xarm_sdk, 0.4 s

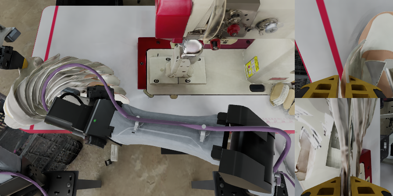R 245 122 141, 76 10 -64, 65 -13 75, 5. L 370 405 86, 18 -47 -87, -28 -87 41, 3. Camera 4 -5 697, 37 0 -93, 0 -100 0
right.set_servo_cartesian([245.4, 122.0, 141.2, 130.4, -9.6, 89.7])
right.set_gripper_position(43)
left.set_servo_cartesian([370.1, 404.6, 86.4, 154.7, -16.8, -9.9])
left.set_gripper_position(30)

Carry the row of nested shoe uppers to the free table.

right.set_servo_cartesian([243.1, 120.5, 137.4, 131.1, -8.1, 90.5])
right.set_gripper_position(2)
left.set_servo_cartesian([365.6, 406.1, 83.7, 155.6, -15.3, -10.6])
left.set_gripper_position(0)
